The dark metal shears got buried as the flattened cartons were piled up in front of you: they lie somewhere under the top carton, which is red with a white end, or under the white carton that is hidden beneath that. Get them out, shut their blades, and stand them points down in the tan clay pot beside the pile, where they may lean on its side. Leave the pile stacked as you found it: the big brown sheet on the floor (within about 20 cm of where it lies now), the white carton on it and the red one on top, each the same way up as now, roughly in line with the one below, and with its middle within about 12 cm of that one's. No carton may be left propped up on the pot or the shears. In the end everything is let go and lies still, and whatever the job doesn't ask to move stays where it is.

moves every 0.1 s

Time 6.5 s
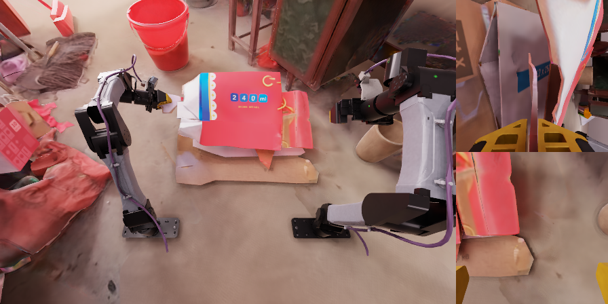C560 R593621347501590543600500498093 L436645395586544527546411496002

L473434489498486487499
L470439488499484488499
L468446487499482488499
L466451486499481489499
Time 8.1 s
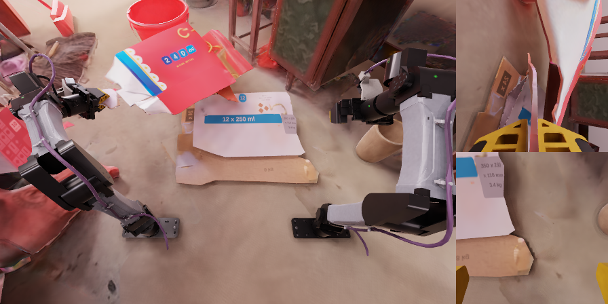C560 R593621347501590543600500498093 L394618374540544581538412528002

L476468484516486497499
L484473487514490496499
L481470485516488498499
L480469483517487500499
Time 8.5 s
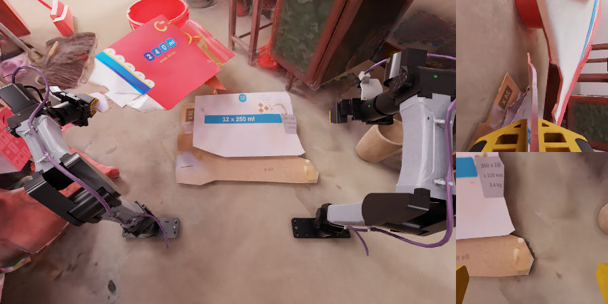C560 R593621347501590543600500498093 L388617367526539588532410531002

L478474474518484500499
L476472471520482502499
L477472471521482503499
L479472472522482504499
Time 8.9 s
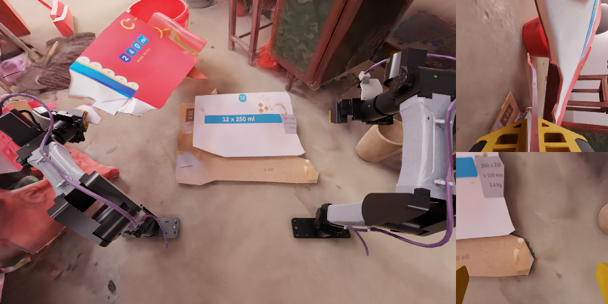C560 R593621347501590543600500498093 L381620355504531595523407530002

L482472474522484505499
L486471477521486506499
L488469481520489507499
L492466490517495508499
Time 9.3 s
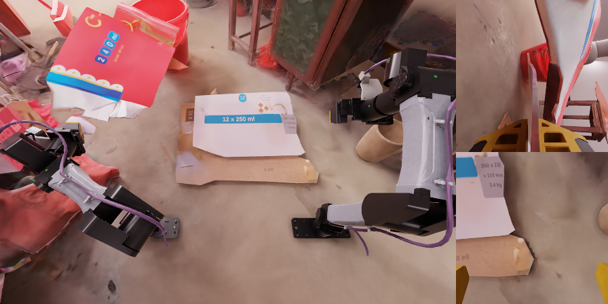C560 R593621347501590543600500498093 L378622346485522596517404524002

L494467492515496508499
L495469493514497508499
L496472491513497508499
L496472492512497508499
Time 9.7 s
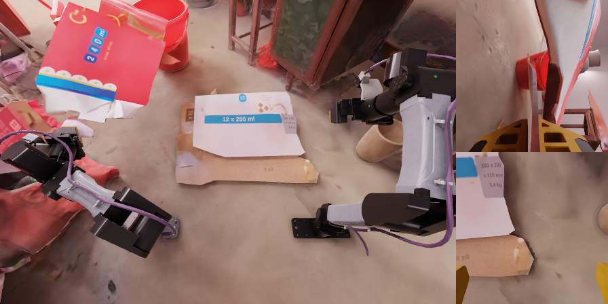C560 R593621347501590543600500498093 L377622343479516596515403520002

L496472493512497509499
L496472494512497509499
L496472493511497509499
L496471493511497509499
